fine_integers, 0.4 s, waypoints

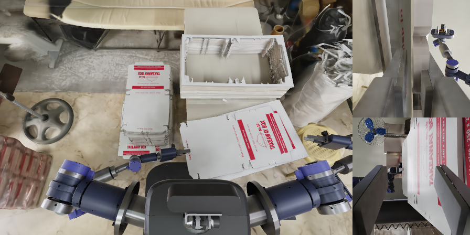R 309 -683 102, 25 96 -15, 4 -17 -99, 37. L 247 -4 35, 20 -96 -18, 3 -18 98, 8. Camera -11 58 1212, 37 0 -93, 0 -100 -1
30940,-68314,10158,-17227,1548,-2516,3693,24657,-357,3459,17441,1689,1560,826

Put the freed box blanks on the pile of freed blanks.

31090,-68295,9947,-17236,1624,-2572,3646,32148,2987,14937,18727,356,351,0
